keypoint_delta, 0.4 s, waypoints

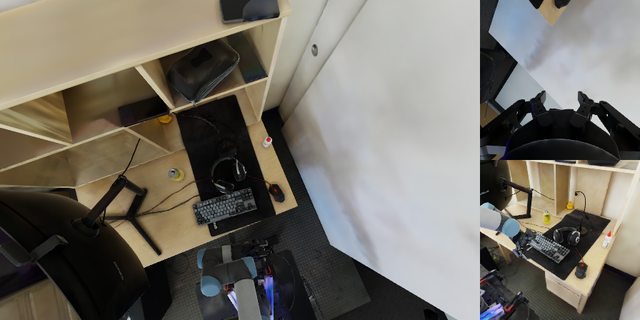R 111 936 -260, 99 6 14, -6 -68 73, 70. Camera 1178, 0 99 16, 100 0 0

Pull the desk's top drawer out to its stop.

R530574475512439557444534587
